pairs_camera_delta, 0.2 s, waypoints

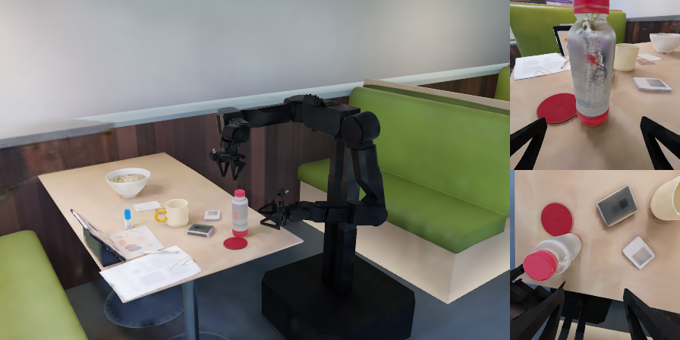R -101 22 1838, -8 97 22, -71 -21 67, 62. L 28 184 1840, -99 14 -4, -8 -35 93, 99. Base. Camera 879, 0 -94 -34

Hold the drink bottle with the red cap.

R: position x=+15 y=-3 z=-22 rotation rx=+3.2 ry=+6.9 rz=-0.7 grip=+1 | L: position x=+0 y=+0 z=-1 rotation rx=-0.1 ry=-0.7 rz=+0.1 | base forward=+0 left=+0 turn_left=+0.0
